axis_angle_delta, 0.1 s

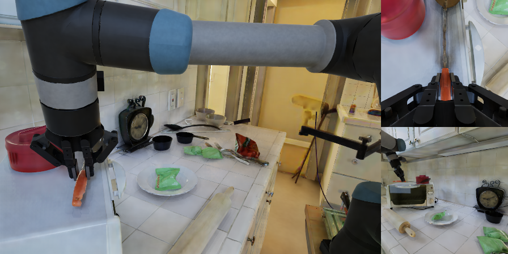R 679 133 242, 11 -33 -94, -95 -31 0, 13. Camera 496 523 461, -2 -95 -31, -100 0 6

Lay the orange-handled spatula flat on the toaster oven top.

position: -0.1 0.0 -1.4; rotation: 0.08 0.88 -0.48 0.2; gripper: 0.0
